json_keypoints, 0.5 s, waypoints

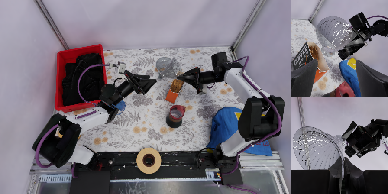R 336 -125 246, 11 91 -41, -99 9 -5, 5. L 318 16 273, 59 -78 21, -71 -38 60, 66. Camera -110 27 892, 48 1 -88, -1 -100 -2
{"right": {"points": [323.1, -233.9, 295.0, 348.0, -126.2, 246.7, 323.5, -123.9, 245.5]}, "left": {"points": [247.4, 109.2, 248.3, 288.1, -0.4, 299.0, 348.7, 31.8, 247.9]}}

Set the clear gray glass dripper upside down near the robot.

{"right": {"points": [325.7, -228.3, 296.0, 340.1, -113.7, 262.2, 320.1, -112.8, 262.4]}, "left": {"points": [247.6, 109.4, 248.4, 288.3, -0.2, 299.1, 349.1, 32.3, 247.9]}}
